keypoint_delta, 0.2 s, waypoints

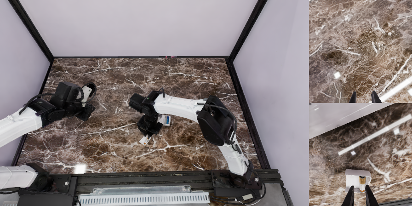R -13 806 315, -12 97 -23, 88 -1 -48, 14. L -268 702 401, 27 81 51, 88 0 -47, 21. Camera 838, 2 85 53, 100 -2 0

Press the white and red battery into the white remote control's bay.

R499507498497499500505499496 L500500500496500502504500498
